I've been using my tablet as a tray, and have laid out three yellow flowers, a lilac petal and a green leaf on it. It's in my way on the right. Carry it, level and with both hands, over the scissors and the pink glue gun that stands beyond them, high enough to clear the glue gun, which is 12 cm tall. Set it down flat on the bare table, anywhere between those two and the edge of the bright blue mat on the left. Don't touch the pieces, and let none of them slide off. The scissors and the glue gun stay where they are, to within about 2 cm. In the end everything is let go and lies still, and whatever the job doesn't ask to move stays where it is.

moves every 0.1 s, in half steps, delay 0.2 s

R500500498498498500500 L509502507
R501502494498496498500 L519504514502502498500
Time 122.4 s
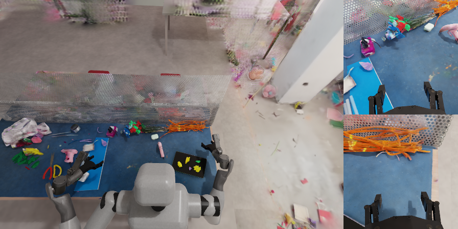C554 R573791399477558578597504525073e569781275 L386760349534557574591499458072e394750233

R501502494 L525504516e494486495
R501504492496496498487 L525504516502504498500e491480493
R499504492496494498487 L525512512500506500500
R501502492496494496491 L527510515
R499506492496494496500 L529506517502504498500
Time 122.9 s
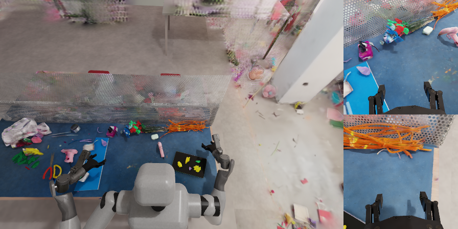C554 R573791397476561576596503529061e572780275 L391761353537556575590499457072e393749233

R501506492496496498500 L528504519504504498500
R501504492496496498500 L526506519504504498500e493498505
R501504490496494498500 L529506517502506498500e491496505
R501504492 L521506510
R501506494498496498489e500500498 L519504512
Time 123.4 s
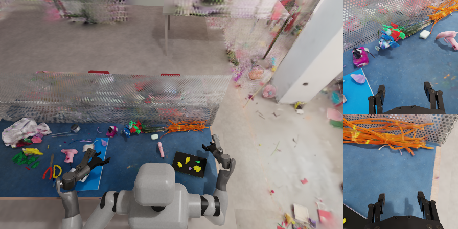C554 R573792396474563573595501532060e575779274 L397763357539553575589499454072e392750235

R501506492498496498489e500500500 L523504516502504498500
R501504492496496498493 L529506517504506498500
R501504492496496498500 L529506517
R503504492496496496500 L529504517502504498500
R501506492496496496500 L529504517
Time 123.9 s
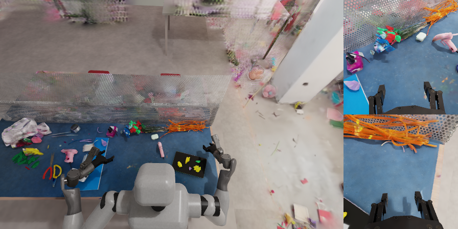C554 R573792394473565571593500536050e577778274 L402764361541552575588499452072e391751237

R501504492496494496500 L526504519502504498500
R501504490496494498500 L528504519504504498500
R503504494 L519504512
R501506494498498498489 L519504510502504498500
R501504492498496498489 L521504514
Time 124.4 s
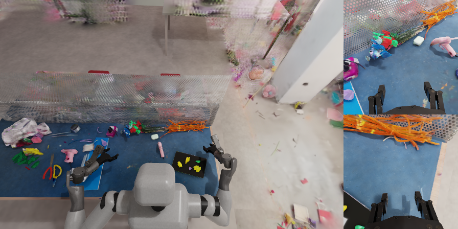C554 R573793392472567568592499539050e580777273 L408765365544550575587498450072e390753240

R501504490496494498493 L526504519502504498500
R501504492496494498500 L529504517502506498500
R501504492496496496500 L529504517504506498500
R499504492496496498500 L526506519
R499504492496494498500 L526506519502504498500
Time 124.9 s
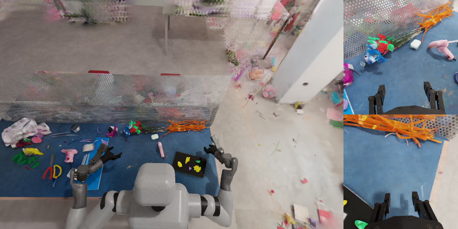C554 R573794391471569566590498543040e583775273 L413766369547548574585499447072e388754243

R501504492498494496500 L527504517
R501504494 L517502512
R501504492496498498489e521486492 L517504510502502498500
R499502492496496498489e527482494 L523504514502504498500
R501504490496494496492 L527506517502504498500
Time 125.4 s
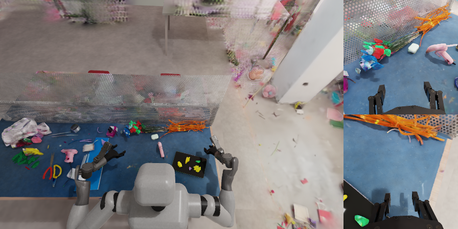C554 R573794389470571564589497546037e586773272 L418768372549546574584498446072e387756247

R499504490496494498500 L526506519504504498500
R501504492496494498500 L527506517
R501504492498494498500 L525506516502504498500e486498519
R501506492498496498500 L525504516e486498519
R501506490496496498500 L525506516502504500500
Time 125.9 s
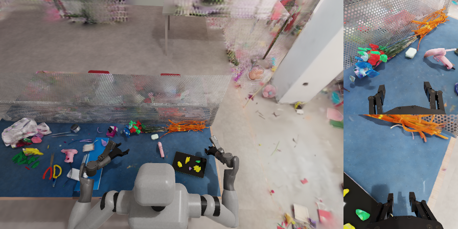C554 R573795387469573560586496550030e590770272 L424769377552544574582499443072e385757250

R501502494e520482496 L519504512
R501504494496496498490e522480496 L517504512502504500500
R503508490496496496490 L521504514502504500500
R501506488496494496493 L527506515502506500500
R499504488496494498500 L527506515502506500500
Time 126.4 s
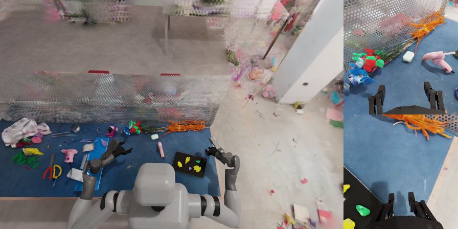C554 R573795386468575558585495553021e594767271 L429770380554543573581499441072e383757254

R501502490496494496500 L527506515502506500500
R499504492496494496500e522480498 L527504515
R499504492496494498500e522478498 L527504515502504500500
R501506490496494496500 L527506515502506500500
R503506492 L517504510
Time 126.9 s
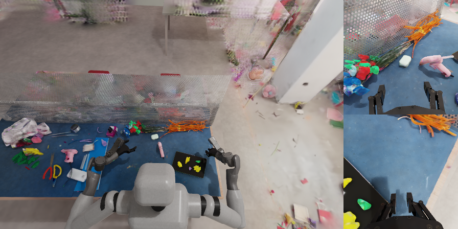C554 R573796384467578554582494557020e597764271 L436772384557542571578500438072e381758260

R501504492496496498491 L517502508500504502500
R501504490496494498491 L523504508500506504500
R501504490496494496494 L529504509500508504500
R501506488496494496500e522474498 L529504509500508504500
R501504488494494495500e524472498 L529504509500508504500
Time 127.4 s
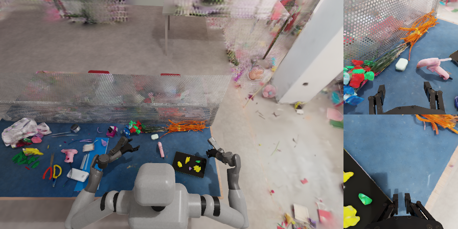C554 R573796382467580551579494561012e601760271 L442773386560543568574502433072e379758266

R503506488494494495500 L529504509500508504500
R501504490496494498500 L527504511502508504500
R501504490496494496500 L527504511502508504500
R501504488496494496500e520474500 L528504507500510504500
R501504488494492495500e522470500 L530502503499510506500
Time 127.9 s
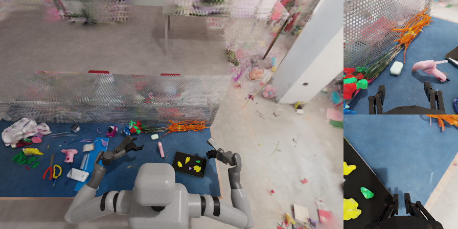C554 R573797379467582547576493565012e604756271 L449774388563544564570504429072e377758273

R503506488494492495500 L530502503499510508500
R501506488496494496500 L530502503499510508500
R501504490496494496500 L530502505499512506500
R501504488496492496500e518472504 L530502503499512506500
R501502492496494498500e518472504 L518502502499506506500
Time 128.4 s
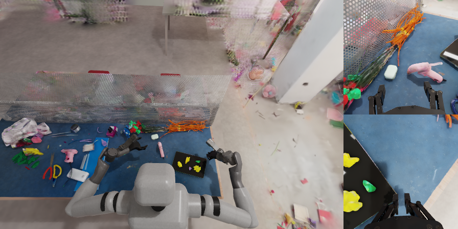C554 R574798377467585542572494569012e608751271 L456774389566548558563507422072e376757281

R505504490496496496495 L520500500497508506500
R503504490496494496495 L526502498497510508500
R501504488494492495500 L528500499499512510500
R501504488494492495500 L530500497499512510500
R503502490496494496500 L530500499499512510500
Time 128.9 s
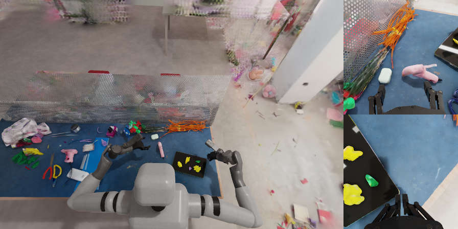C554 R574799374468587536567494574004e611746272 L463775388567554551555510417072e376756290

R503502494e512476503 L520498500499508506500
R501502492498496496500e514472503 L520498498497508506500
R501504488496492496500 L525500494497510510500
R499504488494492495500 L531498495497514510500
R501504488494494495500 L531498495497514510500
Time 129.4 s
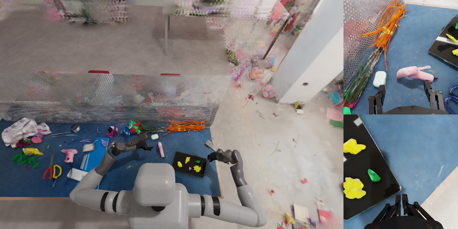C554 R574799372469589534564493577004e613741273 L468775387567560544547512413072e377755297

R503502492496494496500 L524498496499510508500
R501502492496494498496 L527496492499512508500
R503502490496494496500 L527498490497514512500
R503502490496494496500e511468507 L529498493497514512500
R501502490496492496500e513466509 L531496493497514512500
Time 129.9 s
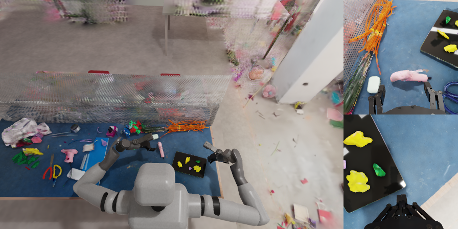C554 R574800370470591528559495580000e615737274 L475775385566567535536513408072e379753307

R503504490496494496500 L521498494497508508500e503478534
R501504490496494498500 L521496494499510508500e503474532
R499502490496494498500 L519500492499512514500
R501502490496494496500 L527498488497514514500
R501502490496494496500 L529496487497514512500
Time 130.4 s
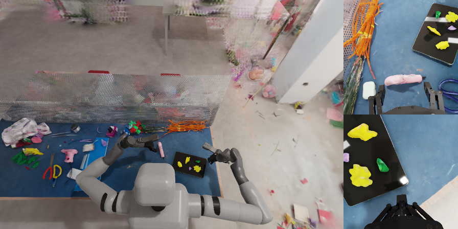C554 R574800367471593524555496584000e617732276 L480775383562574527525514404072e381748317

R501500490496492496500e509470511 L527496488497514514500
R501500490496492496500e509466511 L527496488497514514500
R503502490497492494500 L527496488497516514500
R501502490496494496500 L527498487497514514500e520460544
R499500492496494496500 L525496488497514514500
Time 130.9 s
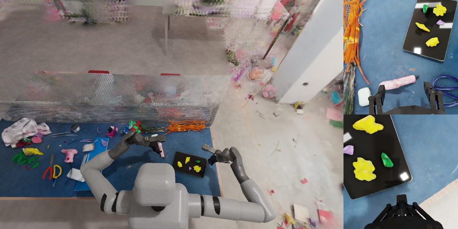C554 R575801364474595519549497587000e618727278 L488775379555582515510512401072e387741329

R499500492496492496500 L525496488499514514500
R499500492496492496500 L525496488499514514500
R501500492496492496500e503476508 L525498486497514514500
R501500490496492496500e503474508 L525500490497514516500
R503500490496492496500 L525502488497514516500e535444537
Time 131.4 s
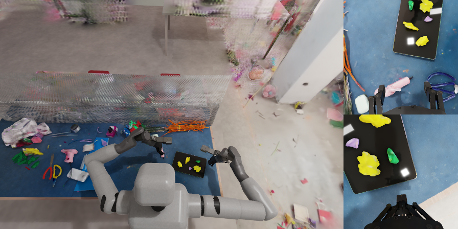C554 R575802362476596513544499590000e619724280 L494774375546589506497509400072e394731339

R501500490496492496500 L527502488497514514500e535438535
R501500492498494496500 L523502492499514514500
R499502490496492496500 L521508492499512514500
R499504486494490495500 L519516492499512514500
R495502489496490498500e499498508 L519520490499512514500e538458520
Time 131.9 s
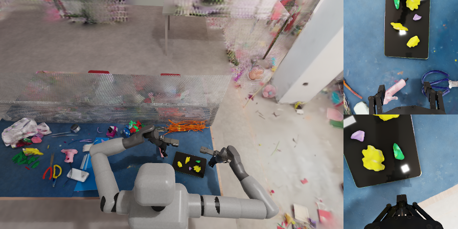C554 R576802359479597509538500592000e619722281 L499775372537593499485505401072e402722346

R499502490496492496500e501494508 L519518490497512512500e539454518
R501502490496494496500 L515514495499510512500
R501502492496494496500 L508520499499504508500
R499502492496492498500 L504528498502502504500
R497504492498492498500 L502532498502502504500e510490503
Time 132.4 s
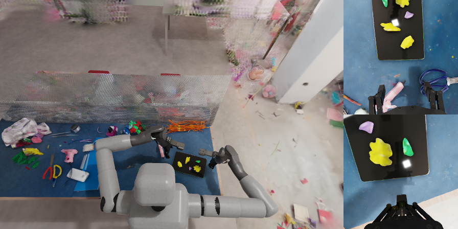C554 R576803356482598503532503595000e619722283 L503780370527596495477502403072e411715350

R499504494498494498500e501492506 L503534494e514486505
R499504492496494496500 L500530502501502506500
R501502494496494496500 L500530500499502506500
R499502492498494498500 L504530498
R497504492498494498500 L504530496500502504500
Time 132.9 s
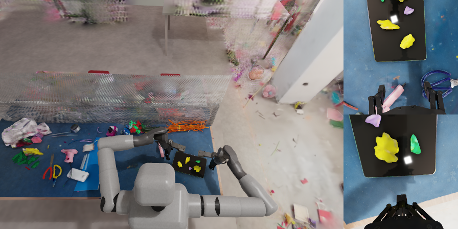C554 R576804354485599499527505596000e619723284 L504787370524597495476501403072e413714351

R499504492496494498500 L502532496
R497504492496494498500 L500530498
R498504496e501490508 L498530498
R498504496498496498500e501486508 L500528498500500502500e510498503
R502500496498494496500 L500526498e512492503
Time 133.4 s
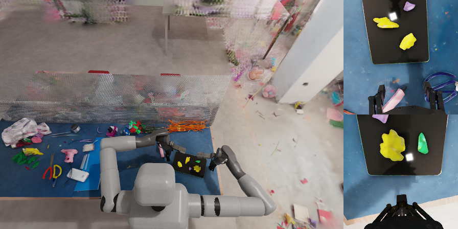C554 R576806352487599496523507597000e619724284 L504794370522597495475501403072e415716352

R500500496 L498520502502502504500
R498500496498496500500 L500516500
R500502496 L502516500
R500502498498498498500 L500516500
R500502498 L498516498
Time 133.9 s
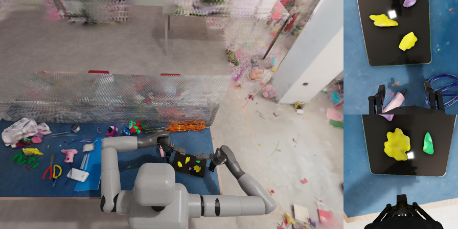C554 R576806350489599494520508598000e619722286 L504799370521598495475501403072e417716352

R498502498e502490504 L500514498
R498502498500498500500e502488504 L500514498500500502500e510492503
L500512498e510488503
R500498500500496498500 L500508502
L500506502
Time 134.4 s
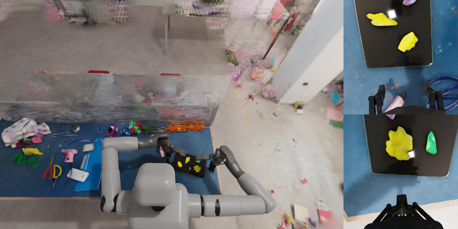C554 R576807350490599493519509598000e619722286 L504802369520598495475500403072e418717352

R498500498 L500506500
R498502498 L500508500
R498502496 L500510498
R500502496498498500500 L500510498e510490503
R501502494 L502510498e510486503
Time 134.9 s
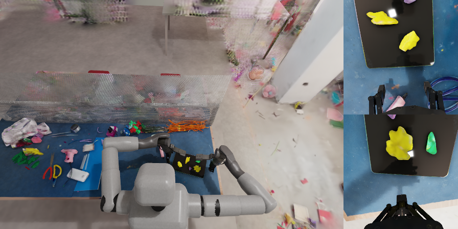C554 R576807350490599494518508598000e619721286 L504803370520598495475500403072e418716352

R502502496498498498500e501490506 L500506504502500502500
Re501490508 L500506502
R504498502 L500506500
L498508498
R502502498498498498500 L500510498
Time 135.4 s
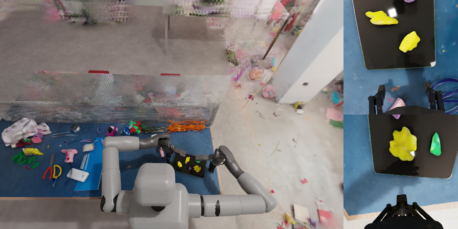C554 R576807349491599492517509598000e619721287 L504805370519598495475500403072e419715353

L500508498e510490503
L500504498e508488501
hold
hold
hold
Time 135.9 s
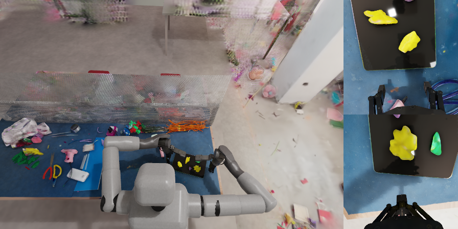C554 R576807349492599491516510598000e619721287 L504806370519598495475500403072e420714353

hold
hold
R496510496 L500510496
R495518491 L501520494500502502500
R495526489 L499528492
R493530489 L501528494
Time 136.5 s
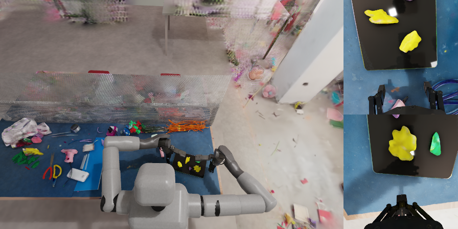C554 R576809349492599492516509598000e619721288 L504807369519598495474500403072e420715353

R493530491 L498528496
R497526494 L501526494
R499524494 L500524496
R499516494 L500514498
R498514496 L500514500
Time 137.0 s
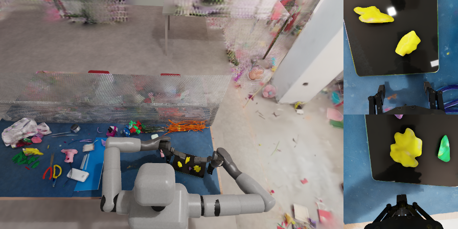C554 R575815348492599492516509598000e619723288 L504814368518598495474500403072e421718353

R500516498 L500514500e506496501
R500518498e499496506 L498518498e506496501
R500512498e499494506 L498510502
R496502504 L504504502
R491500505 L510502499
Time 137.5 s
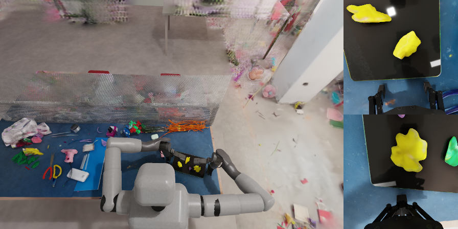C554 R574818347492599491516510598000e618724289 L504817368518598495474500403072e423719353

R490502503 L512502497
R490502501 L510502497
R494500501 L508500499
R492500501 L508500499
R492500501 L508498499
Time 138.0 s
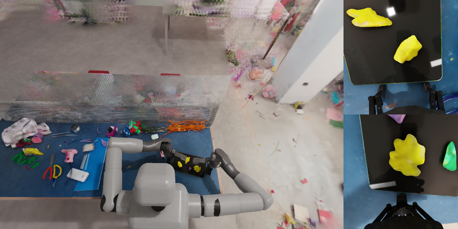C554 R573819348492599491516510598000e618725290 L506817367518598495474500403072e424719353

R490498501 L508498499
R492498501 L508498499
R492498501 L508500499e510490501
R490500501e499492508 L508500499e510490501
R490500501e501490508 L508498501
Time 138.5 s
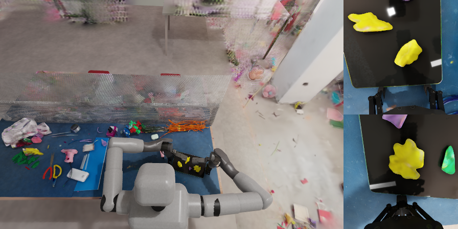C554 R572819348492599491517510598000e618725291 L507817367518598495475499403072e426719354

R488496501 L510496499
R488494503 L512494497
R484496502 L514494497
R482496502 L516494496
R480496500 L518492496
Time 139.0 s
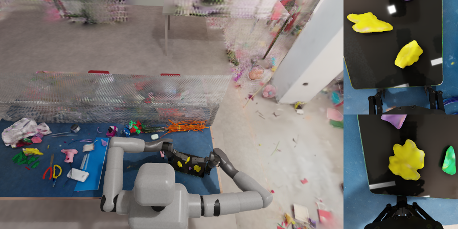C554 R572819348493599491517510598000e618724292 L507818367517598495475500403072e427718354

R478496500 L521492494
R478496500 L521492494
R476496500 L519492494
R476496500 L519492494501502494500
R476496498499496506500 L519492494501502494500
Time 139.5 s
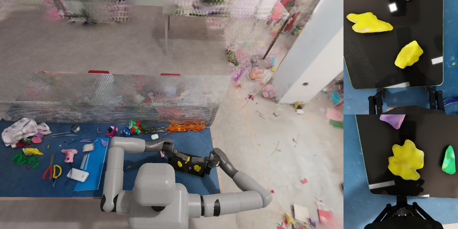C554 R572819349494599491518509598000e618725293 L507818367516599496475500403072e428718354

R476496498499496506500 L519492492499502494500e506494501
R478496498499496506500 L519492492498502496500e506492501
R476496498499496506500 L519490494498504496500
R476496498499496506500 L519490494498504496500
R476496498499496506500 L519492494501504494500
